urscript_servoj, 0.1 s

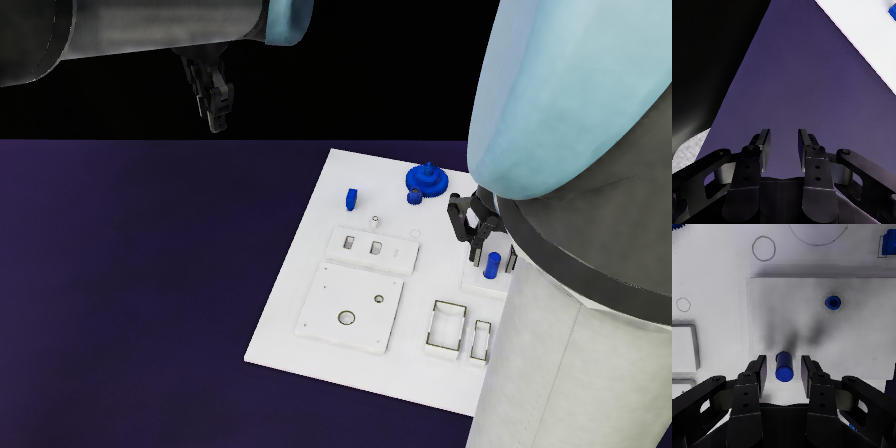R joints -192 -84 132 -138 -90 4, 428 -202 56, 0 0 -100, -27 -96 0, 32. L joints -201 -67 95 -118 -90 40, 620 158 128, 0 0 -100, -87 -49 0, 26. Camera -115 -3 713, 67 0 -74, -1 -100 0
servoj([-3.3437, -1.4610, 2.3004, -2.4153, -1.5742, 0.0729]) # right
rq_move(160) # right
servoj([-3.5080, -1.1675, 1.6615, -2.0661, -1.5675, 0.6966]) # left
rq_move(177) # left

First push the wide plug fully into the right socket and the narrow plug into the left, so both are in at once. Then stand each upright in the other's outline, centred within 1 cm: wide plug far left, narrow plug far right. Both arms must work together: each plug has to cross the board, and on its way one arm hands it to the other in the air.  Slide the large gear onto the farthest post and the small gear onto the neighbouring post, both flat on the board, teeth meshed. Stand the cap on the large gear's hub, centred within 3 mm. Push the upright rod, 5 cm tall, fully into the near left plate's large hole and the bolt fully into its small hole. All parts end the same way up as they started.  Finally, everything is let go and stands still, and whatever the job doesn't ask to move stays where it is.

rq_move(159) # right
rq_move(176) # left
